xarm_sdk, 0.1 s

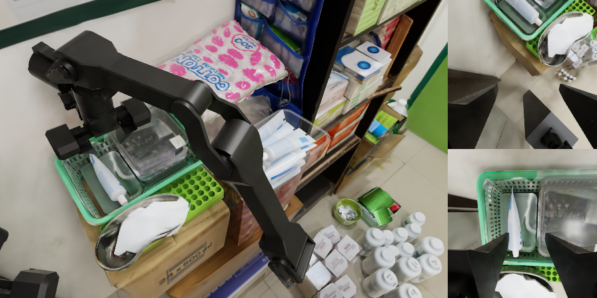R 401 -52 161, 20 8 -98, -1 -100 -8, 50. L 212 160 200, 30 -29 -91, -71 -71 0, 86. Camera -60 -5 657, 48 -38 -79, -62 -78 0
right.set_servo_cartesian([401.3, -52.5, 161.4, -175.1, -11.5, -1.3])
right.set_gripper_position(492)
left.set_servo_cartesian([211.9, 160.3, 199.9, -179.7, -24.8, -45.0])
left.set_gripper_position(846)

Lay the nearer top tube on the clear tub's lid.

right.set_servo_cartesian([375.2, -94.4, 192.9, -173.4, -13.8, -6.8])
right.set_gripper_position(488)
left.set_servo_cartesian([212.0, 160.2, 199.9, -179.8, -24.8, -45.1])
left.set_gripper_position(848)
